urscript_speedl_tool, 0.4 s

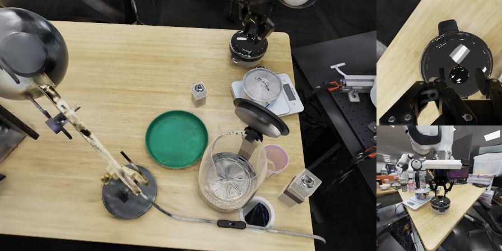R 202 677 672, 0 100 1, 59 1 -81, 50. Camera 772, 0 89 46, 100 0 0

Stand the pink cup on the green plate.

speedl(in_tool([-0.003, 0.007, -0.036, 0.00, -0.02, 0.04]), a=5)
rq_move(1)
